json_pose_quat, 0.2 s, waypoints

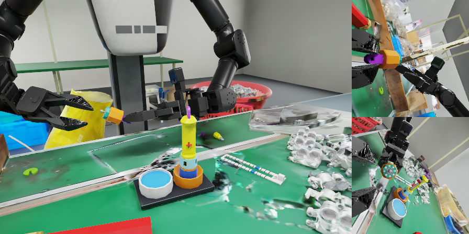R 224 -211 168, 39 88 -26, 67 -47 -58, 43. L 254 -110 151, 8 -100 -1, -95 -8 -32, 18. Camera 835 -222 366, -85 39 -34, 42 91 -2
{"right": {"position": [0.224, -0.211, 0.168], "rotation": [0.477, -0.767, -0.199, -0.380], "gripper": 0.043}, "left": {"position": [0.254, -0.110, 0.151], "rotation": [0.387, 0.438, -0.558, 0.589], "gripper": 0.018}}

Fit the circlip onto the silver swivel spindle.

{"right": {"position": [0.220, -0.222, 0.162], "rotation": [0.457, -0.785, -0.192, -0.372], "gripper": 0.044}, "left": {"position": [0.267, -0.115, 0.156], "rotation": [0.375, 0.424, -0.559, 0.605], "gripper": 0.002}}
